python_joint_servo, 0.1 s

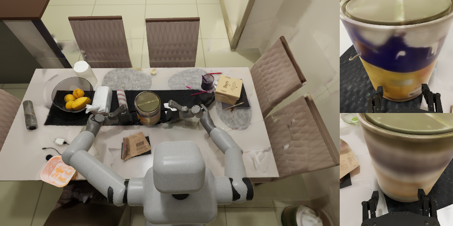R joints 46 15 -55 -52 24 3 51, 520 78 79, 15 90 -41, 99 -16 2, 72. L joints -71 54 111 -56 -76 -23 -52, 526 248 76, 37 -82 -44, -91 -40 -2, 72. Camera -87 35 1220, 48 -1 -88, -2 -100 0
right.servo_j([0.799, 0.264, -0.951, -0.907, 0.426, 0.045, 0.890])
right.gripper.move(0.072)
left.servo_j([-1.240, 0.942, 1.943, -0.976, -1.324, -0.407, -0.914])
left.gripper.move(0.072)

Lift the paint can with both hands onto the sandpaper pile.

right.servo_j([0.795, 0.261, -0.953, -0.915, 0.427, 0.046, 0.889])
left.servo_j([-1.235, 0.925, 1.942, -0.988, -1.326, -0.418, -0.937])
